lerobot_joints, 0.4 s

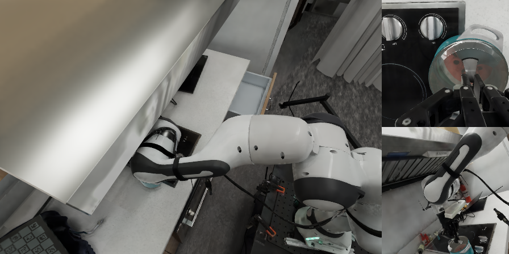R joints 17 33 -8 -82 5 115 9, 700 136 301, 0 0 -100, 0 100 0, 12. Camera 410 357 1065, 24 -51 -83, -90 -43 0
{"j1.pos": 17.0, "j2.pos": 33.4, "j3.pos": -7.9, "j4.pos": -82.0, "j5.pos": 5.0, "j6.pos": 115.3, "j7.pos": 8.6, "grip.pos": 13}

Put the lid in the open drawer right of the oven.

{"j1.pos": 15.7, "j2.pos": 27.5, "j3.pos": -9.3, "j4.pos": -85.4, "j5.pos": 4.8, "j6.pos": 112.7, "j7.pos": 5.9, "grip.pos": 0}
